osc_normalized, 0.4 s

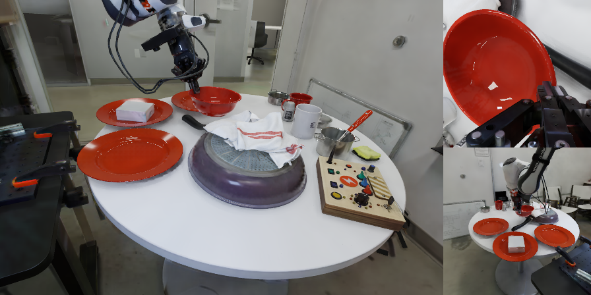R 564 86 131, 21 -35 -91, -53 74 -41, 4. Camera 315 -607 365, 39 76 -52, 90 -42 7

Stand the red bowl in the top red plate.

[-0.281, -0.066, 0.000, 0.001, 0.000, -0.124, 0.99]
